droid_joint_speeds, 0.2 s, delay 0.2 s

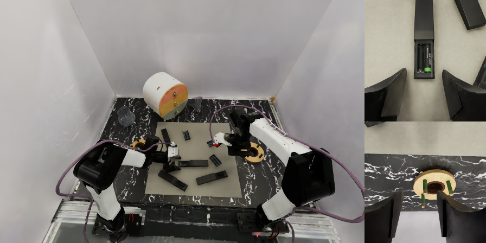R joints 14 94 73 -66 -3 -76, 290 -258 116, 4 6 -100, 100 0 4, 55. L joints -24 107 39 21 56 42, 271 45 22, 1 -91 -41, -100 -1 -1, 56. Camera -81 8 817, 62 2 -78, -1 -100 -3

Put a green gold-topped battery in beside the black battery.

[-0.06, 0.05, -0.12, 0.14, 0.23, -0.08, 0.39, 0.00, 0.00, 0.00, 0.00, 0.00, 0.00, 0.36]
